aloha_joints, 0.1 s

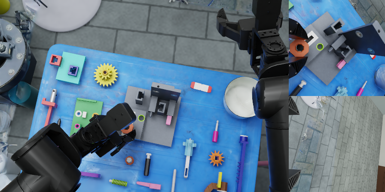R joints -10 -10 5 -103 -5 54 7, 586 -229 201, 80 12 -58, 17 -99 3, 94. L joints 1 30 -41 -118 1 60 -18, 303 50 63, 29 -43 -86, -83 -55 -1, 34. Camera 172 0 1089, 21 0 -98, 1 -100 0
[0.025, 0.530, -0.717, -2.066, 0.016, 1.055, -0.321, 0.36, -0.180, -0.174, 0.080, -1.794, -0.093, 0.937, 0.121, 1.00]

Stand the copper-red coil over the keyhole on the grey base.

[0.023, 0.523, -0.722, -2.036, 0.012, 1.031, -0.319, 0.00, -0.180, -0.174, 0.080, -1.794, -0.093, 0.937, 0.121, 1.00]
